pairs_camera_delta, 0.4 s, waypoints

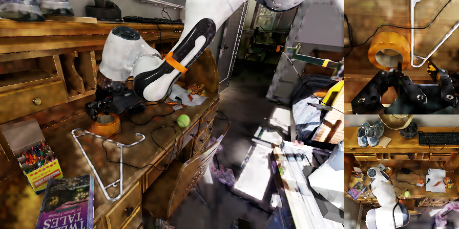R -274 3 648, -46 61 65, -51 42 -75, 51. Camera 445, 7 -87 -48

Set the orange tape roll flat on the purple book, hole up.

position x=-33 y=+27 z=+48 rotation rx=-3.9 ry=+1.8 rz=-2.0 grip=-1
